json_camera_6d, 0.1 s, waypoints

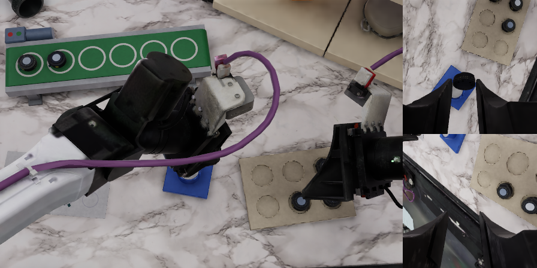R 171 75 746, -73 7 68, 68 -6 73, 43. L 13 20 768, 69 1 72, 44 79 -43, 28. Camera 853, 1 -35 -94
{"right": {"position": [0.171, 0.075, 0.746], "rotation": [-0.093, -0.996, 0.010, 0.682, -0.056, 0.729], "gripper": 0.043}, "left": {"position": [0.013, 0.020, 0.768], "rotation": [0.573, -0.619, -0.536, 0.443, 0.785, -0.433], "gripper": 0.028}}

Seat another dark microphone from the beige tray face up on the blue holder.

{"right": {"position": [0.203, 0.115, 0.743], "rotation": [-0.372, -0.928, -0.027, 0.875, -0.360, 0.323], "gripper": 0.044}, "left": {"position": [-0.014, 0.035, 0.803], "rotation": [0.740, -0.672, 0.020, 0.641, 0.697, -0.321], "gripper": 0.000}}
